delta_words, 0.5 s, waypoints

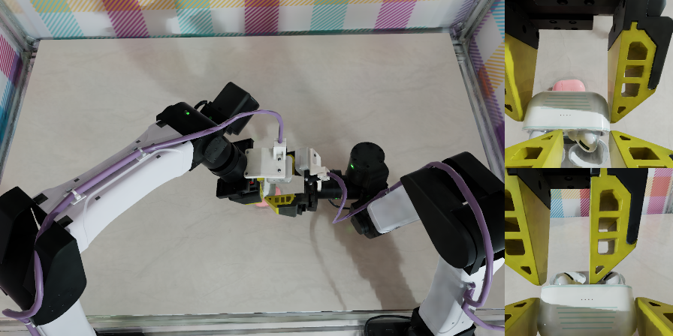R 31 707 296, -100 8 5, 6 2 100, 60. L 6 688 284, 47 88 -4, -5 -2 -100, 29. Camera 812, -1 91 42, 100 1 0

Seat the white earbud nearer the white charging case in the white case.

R up 2 near 2 tipaway 1 close 41 L left 33 up 3 away 3 tipnear 1 ccw 1 tipright 7 close 1
